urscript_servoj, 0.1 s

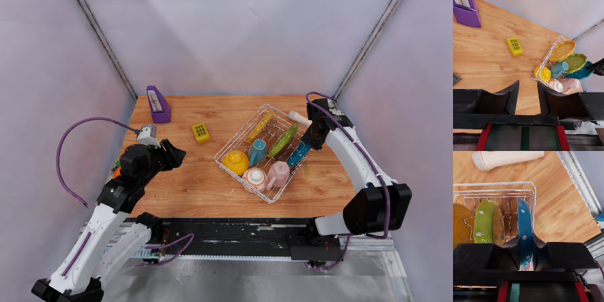R joints 8 84 74 -54 22 42, 331 -307 169, 45 -33 -83, -63 -78 -4, 22. L joints -21 37 43 -30 -2 -29, 239 205 238, 87 -29 -40, -9 -89 44, 43. Camera -113 11 855, 51 3 -86, 2 -100 -2
servoj([0.1322, 1.4684, 1.2965, -0.9455, 0.3857, 0.7343]) # right
rq_move(195) # right
servoj([-0.3625, 0.6434, 0.7590, -0.5228, -0.0425, -0.5137]) # left
rq_move(136) # left

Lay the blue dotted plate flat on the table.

servoj([0.1123, 1.4604, 1.5205, -1.1501, 0.3875, 0.7414]) # right
rq_move(255) # right
servoj([-0.5449, 0.6301, 0.8203, -0.5679, -0.1490, -0.3833]) # left
rq_move(137) # left
